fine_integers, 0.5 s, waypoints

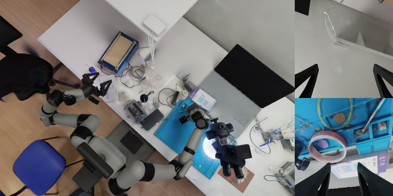R 559 -215 103, 30 -7 -95, 25 97 1, 42. L 280 262 479, 93 1 -37, -14 94 -32, 89. Camera 200 -108 1433, 16 14 -98, 67 -74 0
55890,-21497,10314,3618,28069,-479,4223,28016,26194,47854,-3538,19255,-2301,8946

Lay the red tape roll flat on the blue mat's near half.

58053,-21623,5001,3629,28092,-448,4192,28016,26194,47854,-3538,19255,-2301,8926
